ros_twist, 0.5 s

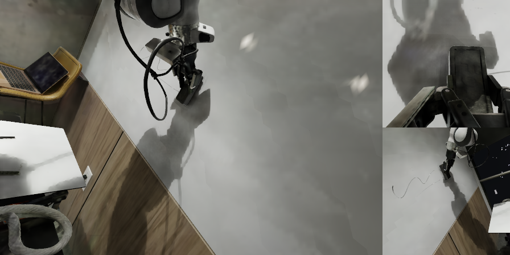R 641 -60 444, 72 -2 -69, 1 100 -2, 46. Camera 171 -441 464, 85 48 -22, 52 -66 54

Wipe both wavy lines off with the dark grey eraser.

twist: {linear: {x: 0.001, y: 0.000, z: -0.001}, angular: {x: 0.00, y: 0.00, z: 0.00}}
gripper: {position: 0.006}
